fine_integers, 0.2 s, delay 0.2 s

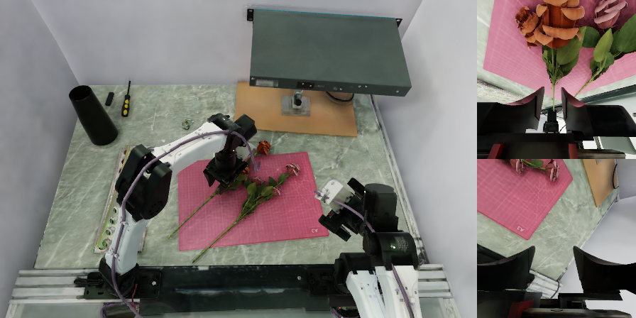R 164 -307 137, 70 15 -70, 63 -60 49, 86. L 273 48 65, -1 2 -100, -64 -77 -1, 37. Camera -170 6 949, 52 -2 -85, -2 -100 1
16443,-30722,13718,23979,12758,10982,8580,27252,4787,6480,-29421,10661,233,3669

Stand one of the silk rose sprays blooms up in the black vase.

16449,-30721,13726,23976,12757,10986,8580,27172,4923,3561,-29339,10915,184,3604
